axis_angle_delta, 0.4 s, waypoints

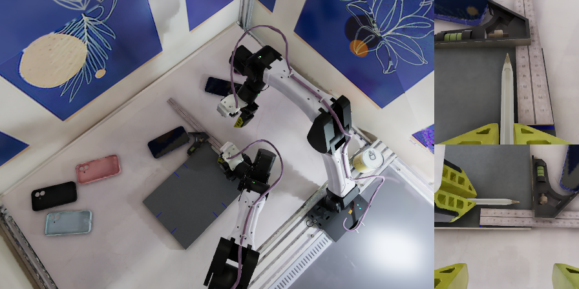R 428 -206 147, -3 63 -77, 100 6 1, 48. L 368 -123 40, 84 4 -54, 6 -100 1, 7. Camera 195 58 999, 22 -20 -96, -66 -75 0

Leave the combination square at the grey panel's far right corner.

right position: -0.4 -2.0 0.3; rotation: -0.19 0.32 0.93 1.2; gripper: 4.8
left position: 0.4 0.6 -0.4; rotation: 0.11 -0.57 0.82 1.0; gripper: 0.0
